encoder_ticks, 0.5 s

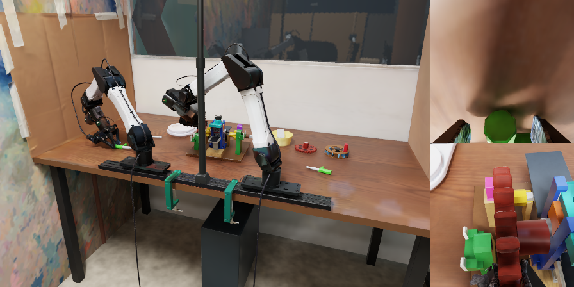R joints 75 108 75 -33 53 62, 234 117 158, 83 3 -55, 3 -100 -2, 11. L joints 63 137 100 -81 14 -32, 185 529 17, -1 -51 -86, 99 13 -8, 42. Camera -982 -405 575, 88 32 -36, 34 -94 0
2907,3275,2902,1668,2650,2752,11,2761,3612,3188,1124,2206,1681,42

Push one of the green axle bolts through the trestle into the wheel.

2907,3275,2902,1668,2650,2752,0,2762,3611,3186,1125,2204,1679,14
